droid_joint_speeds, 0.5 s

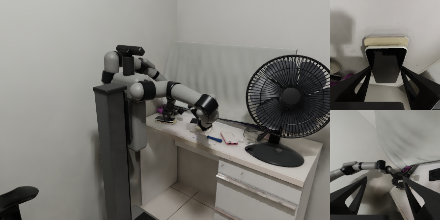R joints 6 92 -28 -133 108 -17 -56, 391 -136 219, 49 81 33, 68 -12 -72, 89. L joints -80 3 -111 -53 55 48 -40, 461 144 29, -9 20 -98, -94 -35 1, 72. Camera -835 -954 715, 71 61 -34, 65 -76 0

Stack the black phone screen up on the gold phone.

[0.00, 0.00, 0.00, 0.00, 0.00, 0.00, 0.00, 0.00, 0.01, -0.01, 0.00, 0.01, -0.01, 0.00, 0.00, 0.32]
